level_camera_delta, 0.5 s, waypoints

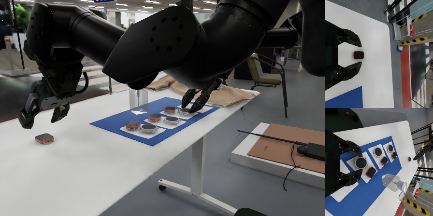R 91 285 869, -60 76 -25, -39 -1 92, 51. L -340 255 638, -49 77 41, 64 1 77, 60. Camera 306, 0 30 95, 100 0 0

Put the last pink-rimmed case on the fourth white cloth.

R500500499500500500489 L500500502500500500501
